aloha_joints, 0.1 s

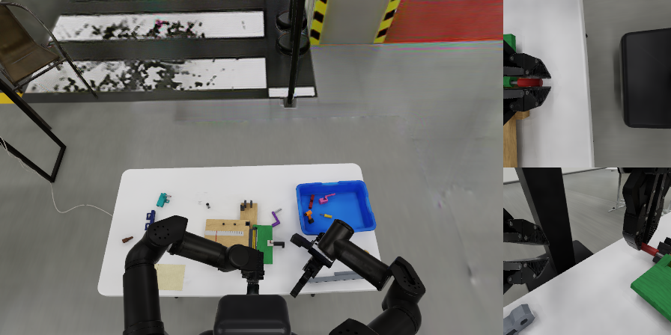R joints -50 -51 70 -99 -46 75 63, 215 -168 64, -60 49 -64, 48 -42 -77, 20. L joints 93 162 58 -110 -22 9 -63, 278 -3 43, 2 2 -100, 4 100 2, 12. Camera 55 -30 1339, 49 2 -87, 1 -100 -2
[1.621, 2.834, 1.008, -1.928, -0.381, 0.165, -1.108, 0.12, -0.865, -0.897, 1.228, -1.725, -0.803, 1.314, 1.108, 0.19]

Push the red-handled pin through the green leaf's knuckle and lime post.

[1.618, 2.834, 1.011, -1.912, -0.377, 0.150, -1.102, 0.00, -0.865, -0.897, 1.229, -1.725, -0.803, 1.314, 1.108, 0.20]
